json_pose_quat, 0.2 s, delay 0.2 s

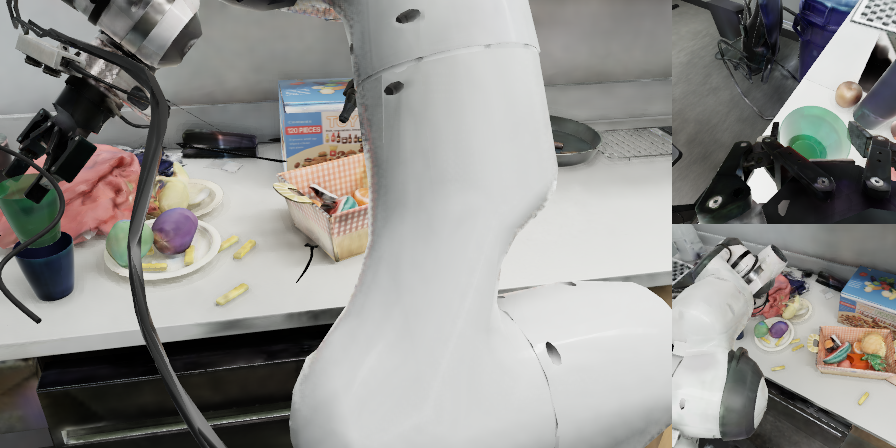R 512 459 371, -42 63 -65, 82 57 2, 78. Camera -262 130 727, 86 -10 -49, -12 -99 0
{"arm": {"position": [0.512, 0.459, 0.371], "rotation": [0.367, -0.416, -0.807, -0.201], "gripper": 0.078}}

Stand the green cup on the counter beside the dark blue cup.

{"arm": {"position": [0.514, 0.456, 0.379], "rotation": [0.375, -0.417, -0.806, -0.191], "gripper": 0.062}}
